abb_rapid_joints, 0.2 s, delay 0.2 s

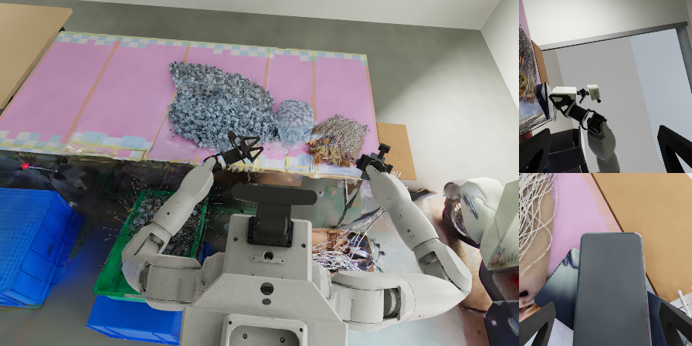R joints -24 -59 35 97 -98 -27 -55, 660 -452 58, 63 -27 -72, -41 -91 -1, 89. L joints 18 35 -29 -95 122 36 15, 621 63 192, 43 -87 25, -23 16 96, 89. Camera -165 14 1214, 54 3 -84, 9 -100 2
T_ROB_R: MoveAbsJ [-24.4,-58.9,34.8,96.7,-98.1,-26.5,-54.8], vmax, fine, tool0;
T_ROB_R: g_MoveTo 88.7;
T_ROB_L: MoveAbsJ [18.1,34.8,-28.9,-95.3,122.2,36.0,14.9], vmax, fine, tool0;
T_ROB_L: g_MoveTo 89.0;

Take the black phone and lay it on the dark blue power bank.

T_ROB_R: MoveAbsJ [-28.0,-64.6,37.3,103.3,-105.3,-25.5,-59.5], vmax, fine, tool0;
T_ROB_R: g_MoveTo 89.8;
T_ROB_L: g_MoveTo 90.0;
